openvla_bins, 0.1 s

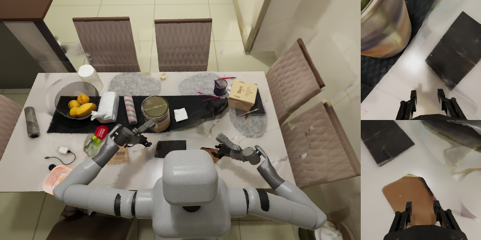R 204 176 1186, -55 0 83, 57 -73 38, 38. L -195 126 1198, 32 17 93, 69 64 -35, 38. Camera 1220, 0 -48 -88

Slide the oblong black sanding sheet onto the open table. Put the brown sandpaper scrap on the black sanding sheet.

127 136 128 126 124 116 134 134 135 129 131 136 137 134
